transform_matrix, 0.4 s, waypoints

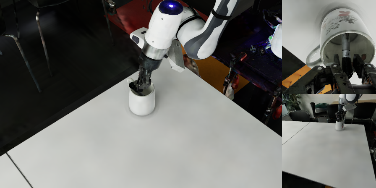R 569 -247 114, 19 -17 -97, 66 75 -1, 29. Camera 1177 410 1078, -45 -49 -75, -73 68 0
matrix: -0.726 0.662 0.186 0.569 0.638 0.750 -0.175 -0.247 -0.255 -0.008 -0.967 0.114; gripper: 0.029

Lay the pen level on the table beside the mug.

matrix: -0.730 0.657 0.188 0.576 0.636 0.753 -0.168 -0.248 -0.253 -0.003 -0.968 0.098
